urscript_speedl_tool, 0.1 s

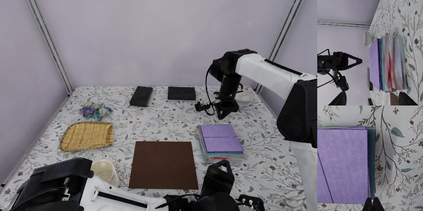R 247 466 482, 1 100 -3, -2 3 100, 0. L 187 469 249, 56 19 81, -3 98 -21, 62. Camera 578, -1 64 77, 100 1 0

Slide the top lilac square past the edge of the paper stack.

speedl(in_tool([0.004, 0.000, 0.051, 0.01, -0.02, 0.05]), a=5) # right
rq_move(255) # right
speedl(in_tool([-0.010, 0.013, -0.003, 0.00, 0.00, 0.00]), a=5) # left
rq_move(77) # left
